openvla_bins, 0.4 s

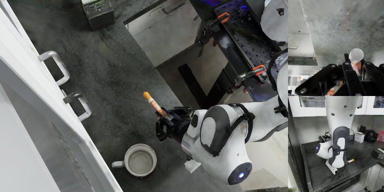R 54 53 1024, -46 -35 81, -77 61 -18, 17. Camera 1056, 0 -30 -95

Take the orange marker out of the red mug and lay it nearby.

128 131 143 128 127 127 0
